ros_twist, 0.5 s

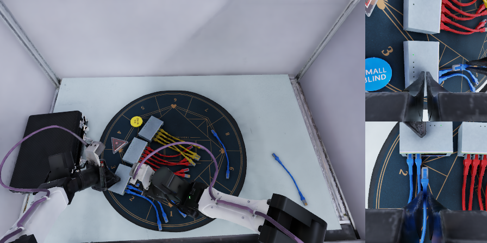R 222 155 49, 26 76 -60, 95 -33 -1, 6. L 257 267 45, 49 -58 -66, -28 -81 51, 0. Camera 63 48 837, 47 -2 -88, 0 -100 2

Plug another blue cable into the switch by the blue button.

right_twist: {linear: {x: -0.001, y: 0.001, z: 0.000}, angular: {x: 0.01, y: 0.00, z: 0.01}}
right_gripper: {position: 0.000}
left_twist: {linear: {x: 0.000, y: 0.000, z: 0.000}, angular: {x: 0.00, y: 0.00, z: 0.00}}
left_gripper: {position: 0.000}
